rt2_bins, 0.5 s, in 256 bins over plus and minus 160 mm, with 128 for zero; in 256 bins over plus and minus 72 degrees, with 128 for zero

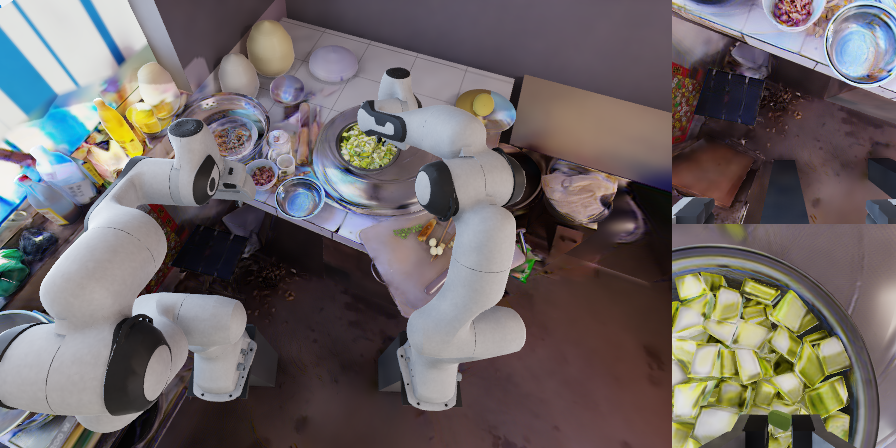R 678 -161 199, -1 3 -100, -59 -81 -2, 12. L 329 304 321, 0 1 -100, -3 -100 -1, 78. Camera -176 -14 1142, 48 0 -88, 4 -100 2

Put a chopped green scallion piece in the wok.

0 128 128 128 128 128 128 216 128 128 128 128 128 128 0
